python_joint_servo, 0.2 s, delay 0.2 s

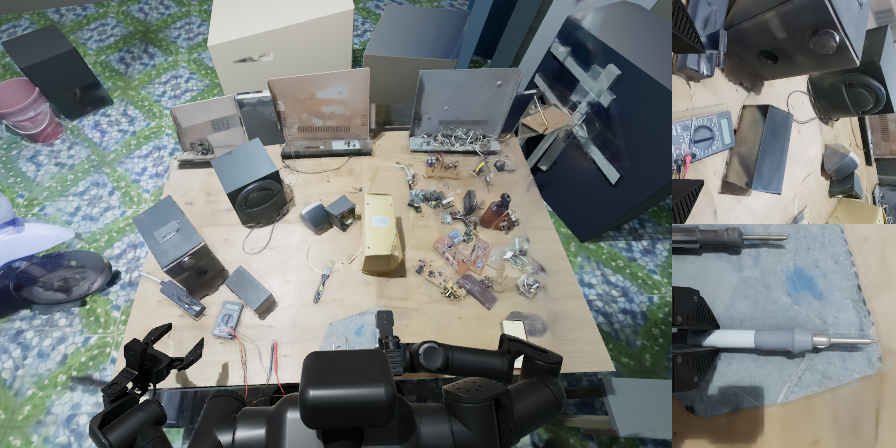R joints -24 -61 71 -145 -121 10 -84, 179 -139 28, 6 4 -100, 1 -100 -4, 18. L joints 34 10 61 -134 5 37 -75, 272 444 156, 75 -33 -58, -41 -91 -1, 108. Camera 43 11 1182, 49 -2 -87, -4 -100 0
right.servo_j([-0.424, -1.061, 1.239, -2.522, -2.107, 0.170, -1.466])
right.gripper.move(0.018)
left.servo_j([0.598, 0.171, 1.059, -2.340, 0.088, 0.641, -1.316])
left.gripper.move(0.108)

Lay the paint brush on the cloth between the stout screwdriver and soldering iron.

right.servo_j([-0.469, -1.068, 1.289, -2.521, -2.116, 0.150, -1.454])
right.gripper.move(0.032)
